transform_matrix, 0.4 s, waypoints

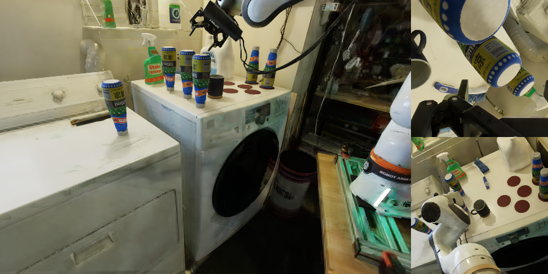R 722 -78 248, 67 -17 -72, 71 40 57, 88. Camera 330 718 308, 35 -80 -49, -91 -42 4
matrix: -0.188 0.715 0.674 0.722 0.899 0.401 -0.175 -0.078 -0.395 0.573 -0.718 0.248; gripper: 0.088

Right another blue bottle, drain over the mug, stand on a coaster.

matrix: -0.273 0.551 0.788 0.802 0.580 0.748 -0.323 0.047 -0.768 0.369 -0.524 0.239
